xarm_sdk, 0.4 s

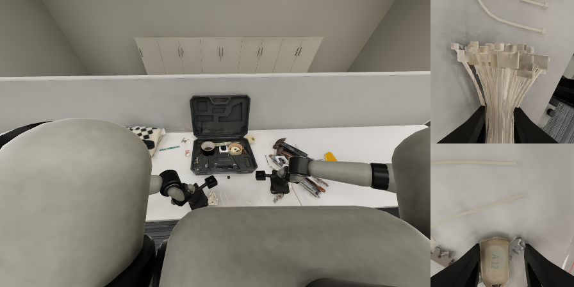R 330 -238 12, 0 0 -100, 96 -29 0, 37. L 262 105 29, 4 -41 -91, -85 -49 18, 22. Base. Camera 66 61 607, 71 -1 -71, -1 -100 0
right.set_servo_cartesian([330.2, -237.9, 12.3, -179.9, -0.2, 73.3])
right.set_gripper_position(350)
left.set_servo_cartesian([262.5, 104.8, 29.5, 168.5, -21.8, -55.6])
left.set_gripper_position(206)
base.move(0.0, 0.0, 0.0)

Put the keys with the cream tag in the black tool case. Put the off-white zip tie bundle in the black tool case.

right.set_servo_cartesian([329.5, -234.4, 43.0, -179.6, -0.2, 72.4])
right.set_gripper_position(0)
left.set_servo_cartesian([264.5, 110.4, 62.3, 168.4, -22.3, -56.6])
left.set_gripper_position(0)
base.move(-0.2, -0.1, 0.0)
